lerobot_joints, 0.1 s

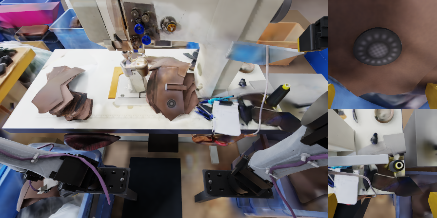R joints -40 89 110 -87 -19 -36, 274 -394 314, 50 0 -87, -1 -100 0, 93. L joints 80 146 36 15 -1 -38, 33 424 -224, -3 -6 -100, 88 47 -6, 92. Camera -84 -1 553, 56 2 -83, 3 -100 -1
{"right_j1.pos": -40.0, "right_j2.pos": 88.9, "right_j3.pos": 110.2, "right_j4.pos": -87.3, "right_j5.pos": -18.7, "right_j6.pos": -35.7, "right_grip.pos": 100, "left_j1.pos": 79.8, "left_j2.pos": 145.6, "left_j3.pos": 36.4, "left_j4.pos": 15.4, "left_j5.pos": -1.2, "left_j6.pos": -38.4, "left_grip.pos": 99}

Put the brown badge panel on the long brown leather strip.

{"right_j1.pos": -40.0, "right_j2.pos": 88.9, "right_j3.pos": 110.2, "right_j4.pos": -87.3, "right_j5.pos": -18.7, "right_j6.pos": -35.7, "right_grip.pos": 100, "left_j1.pos": 80.1, "left_j2.pos": 144.1, "left_j3.pos": 35.8, "left_j4.pos": 14.6, "left_j5.pos": -0.8, "left_j6.pos": -38.0, "left_grip.pos": 100}
